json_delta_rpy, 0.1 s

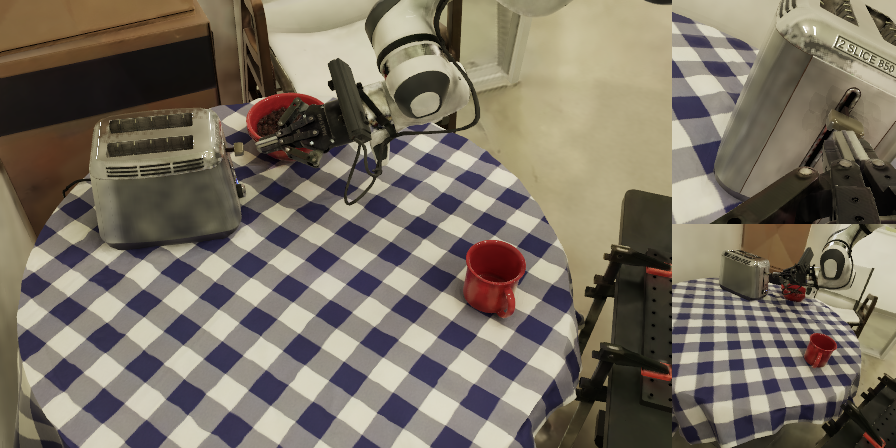R 794 -77 150, 87 43 -25, 50 -76 42, 0. Camera 406 779 933, 20 -66 -72, -96 -30 0

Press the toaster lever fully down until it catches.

{"arm": {"position": {"x": 0.8, "y": -1.0, "z": 5.0}, "rotation": {"roll": 2.4, "pitch": 1.1, "yaw": -0.9}}}
